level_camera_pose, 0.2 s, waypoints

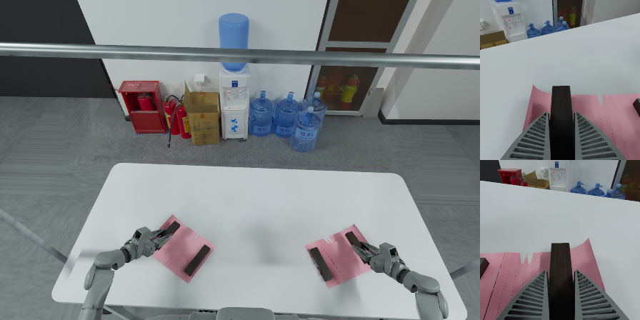R 582 1168 487, -27 62 74, 94 1 34, 38. L -347 1163 542, 43 62 66, 83 0 -55, 36. Camera 1239, 1 75 66, 100 -1 0
R645792372473562574594501534038 L413791385543562566583500445036

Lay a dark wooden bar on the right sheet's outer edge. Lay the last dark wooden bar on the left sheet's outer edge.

R645792372473562574594501534023 L413791386543562566583501445024
